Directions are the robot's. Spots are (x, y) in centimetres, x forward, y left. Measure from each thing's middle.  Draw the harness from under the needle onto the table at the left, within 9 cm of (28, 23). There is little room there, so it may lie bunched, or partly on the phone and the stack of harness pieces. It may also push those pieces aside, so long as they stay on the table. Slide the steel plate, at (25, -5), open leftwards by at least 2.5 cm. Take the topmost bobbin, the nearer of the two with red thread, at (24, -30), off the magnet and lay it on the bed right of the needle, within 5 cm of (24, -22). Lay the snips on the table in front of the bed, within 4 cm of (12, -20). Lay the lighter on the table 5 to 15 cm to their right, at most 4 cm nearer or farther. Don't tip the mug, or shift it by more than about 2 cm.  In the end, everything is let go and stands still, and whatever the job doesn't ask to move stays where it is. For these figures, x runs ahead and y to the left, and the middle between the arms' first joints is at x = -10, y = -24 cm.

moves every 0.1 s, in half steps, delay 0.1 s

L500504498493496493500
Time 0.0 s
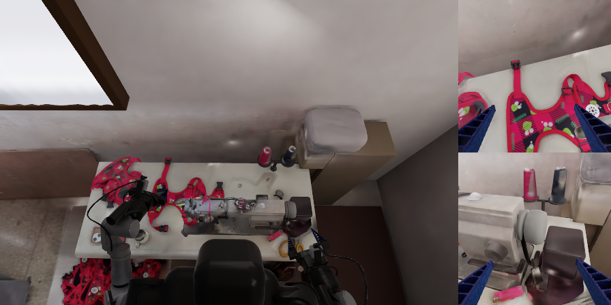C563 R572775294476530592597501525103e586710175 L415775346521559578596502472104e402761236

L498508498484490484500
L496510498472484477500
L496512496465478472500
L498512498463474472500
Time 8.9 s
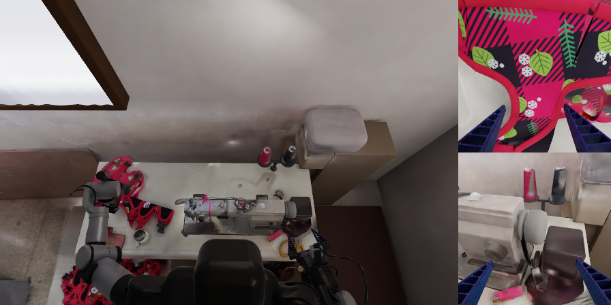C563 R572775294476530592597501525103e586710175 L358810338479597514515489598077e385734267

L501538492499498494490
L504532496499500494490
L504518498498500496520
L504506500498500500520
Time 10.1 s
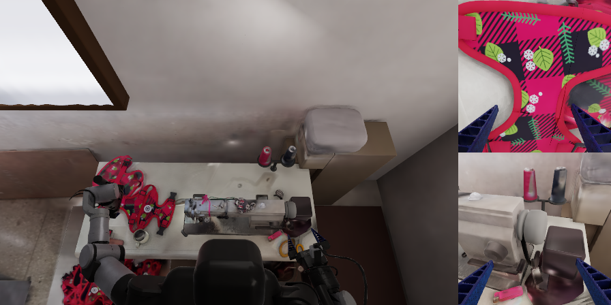C563 R572775294476530592597501525103e586710175 L357817337483598513514489598096e387735268

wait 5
L498506504502500498500
L497510508507502495500
L497510506507500495500
L496510502505498494500
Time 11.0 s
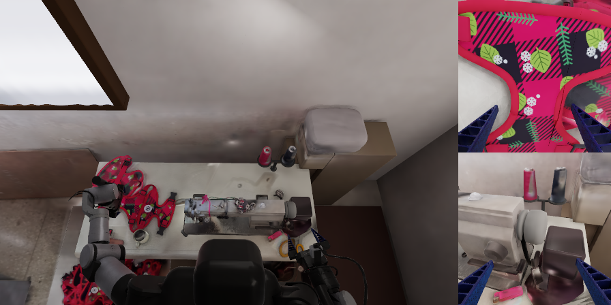C563 R572775294476530592597501525103e586710175 L357818338485598516515486598096e387735268

L498508498502500496460
L498502498500500500460
L500500498500500500460
L498502498500500500460
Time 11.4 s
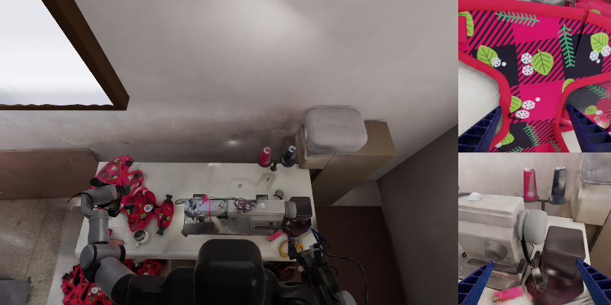C563 R572775294476530592597501525103e586710175 L357819339487598517515484598085e387736267

L498502496500500500460
L498502496500500500460
hold
hold
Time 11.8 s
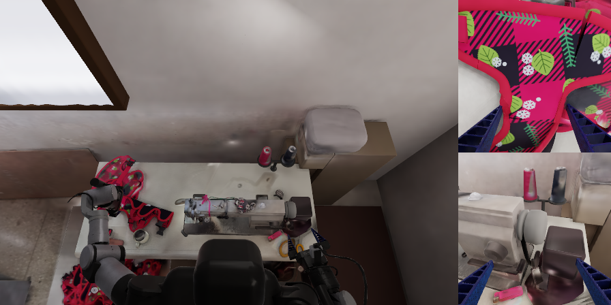C563 R572775294476530592597501525103e586710175 L357819339487598518515484598083e387736267

hold
hold
L502492504498504502490
L507482511496510502490
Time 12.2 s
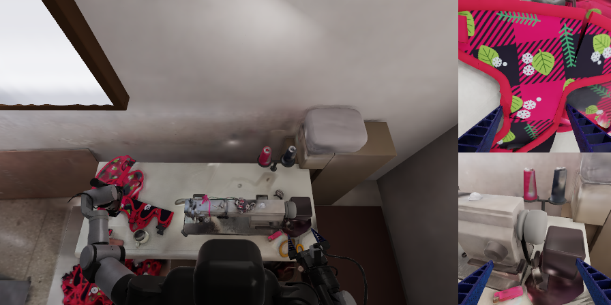C563 R572775294476530592597501525103e586710175 L357819338487598517515485598083e387736267

L512482521496518502490
L513488528498522504490
L519498526500522504490
L521504525500524504490
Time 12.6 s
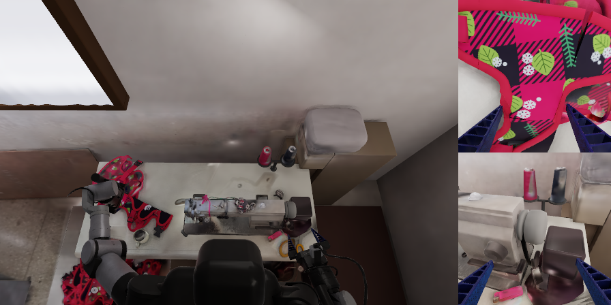C563 R572775294476530592597501525103e586710175 L360817342487598516528488595083e389734271

L514508520498516502490
L508512515500508502490
L505508509500504502515
L504504502500502500515
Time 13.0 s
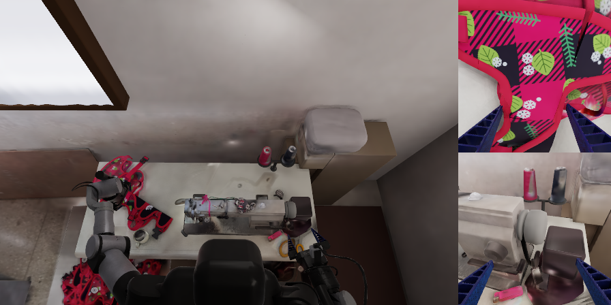C563 R572775294476530592597501525103e586710175 L362819345487598517537488592083e391734275

L502502500500502500512
hold
hold
hold
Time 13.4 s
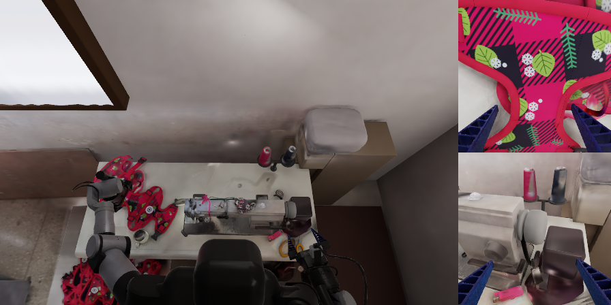C563 R572775294476530592597501525103e586710175 L362819345487598517538489592096e392734275

hold
hold
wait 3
L505474494
L506448487
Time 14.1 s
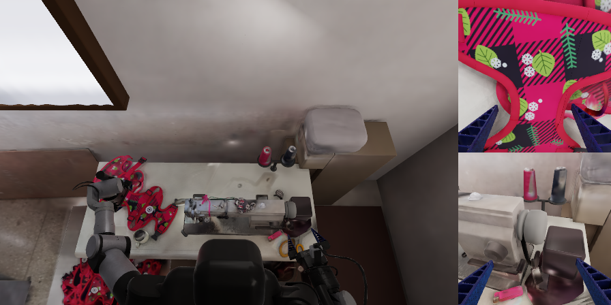C563 R572775294476530592597501525103e586710175 L363818345488598517538489592096e390734273

L485452438496494496505
L472472392493490489505
L459492365489488491506
L461498367489488491500
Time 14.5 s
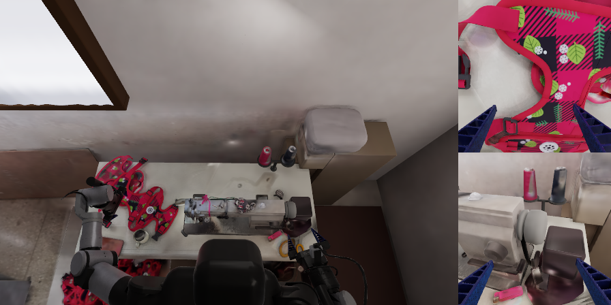C563 R572775294476530592597501525103e586710175 L360811330492599513533490594101e381733260

L461506365489486491500
L457506362489486493500
L461506367489486495500
L462504371489486495500e493494419
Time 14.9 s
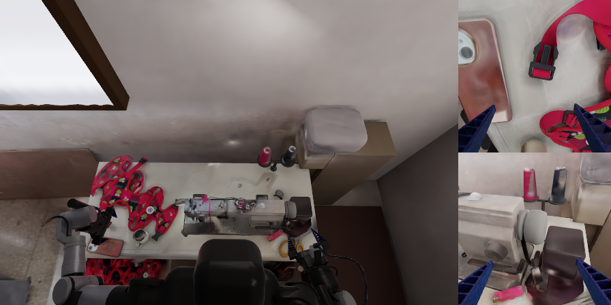C563 R572775294476530592597501525103e586710175 L353812302498600505523495597103e375731241

L474514407492490497500e502504446
L485526440496492498500
L493516475
L495504491
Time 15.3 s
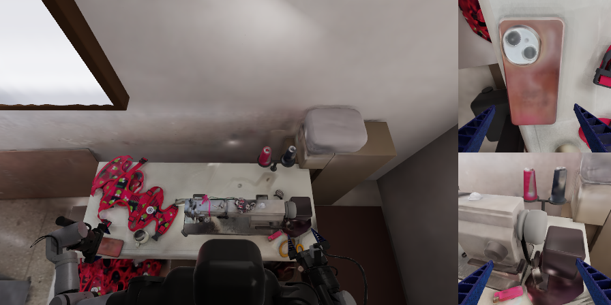C563 R572775294476530592597501525103e586710175 L348816285500600500517500598103e375731230

hold
hold
L504516502
L508532503
L510538499498502500500
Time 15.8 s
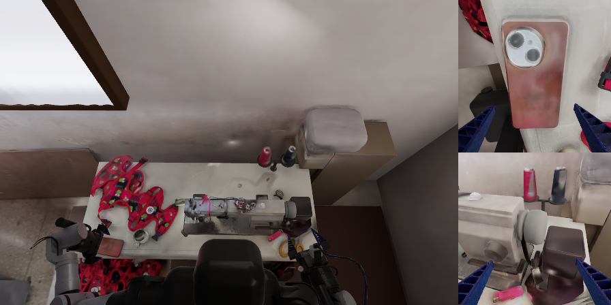C563 R572775294476530592597501525103e586710175 L348818285500600501517499599103e375732230

L506532501
L506524503
L504518500
L502510500500502500460
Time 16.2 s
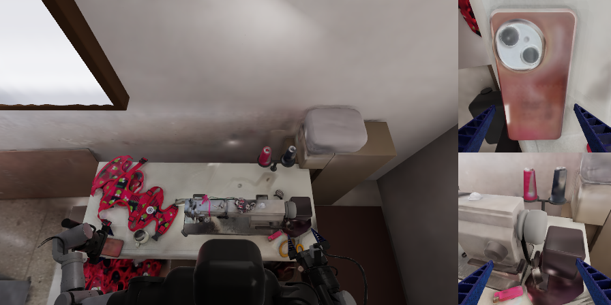C563 R572775294476530592597501525103e586710175 L349824285500600500517500598103e376735231

L502504498500500500460
L500502498500500500471
L500502498500500500481
L500502498500500500481
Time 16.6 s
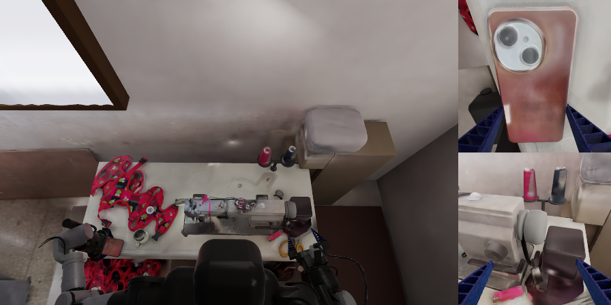C563 R572775294476530592597501525103e586710175 L349824286500600500518500598080e377735232

L500502498500500500481
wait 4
L504500517500494500490
L506500533500488500490
L511500546500484500490
L511500549500484500490
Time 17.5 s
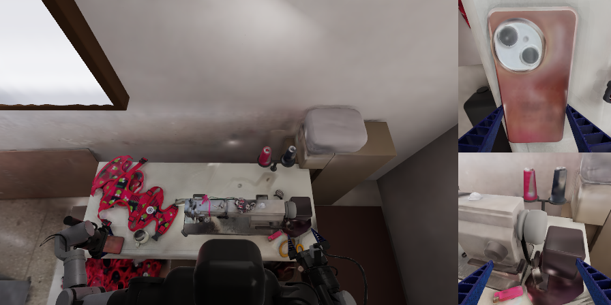C563 R572775294476530592597501525103e586710175 L350824289500600500511500599080e377736235

L511500548500486498490
L511500546500486498490
L507500527500490500515
L505500511500498500515
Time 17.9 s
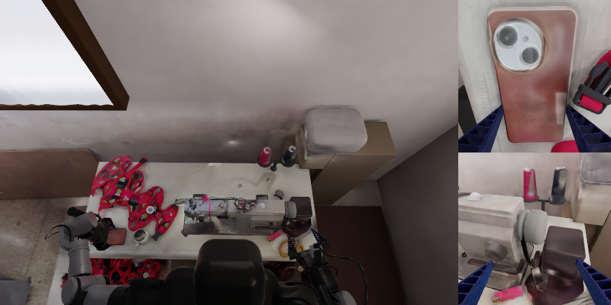C563 R572775294476530592597501525103e586710175 L351824298500600500501500600081e378737242

L500500500500500500512
hold
hold
hold
